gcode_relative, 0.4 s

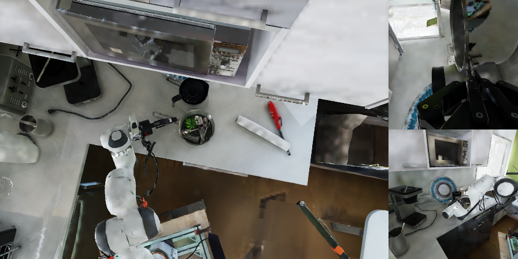R 625 -276 96, 2 -99 -11, 9 11 -99, 5. Camera 375 -294 1467, 13 -4 -99, -29 -96 0

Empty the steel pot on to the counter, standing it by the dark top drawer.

G91 G1 X-6.5 Y1.4 Z18.0 A0.0 B0.0 C0.0 S0.0
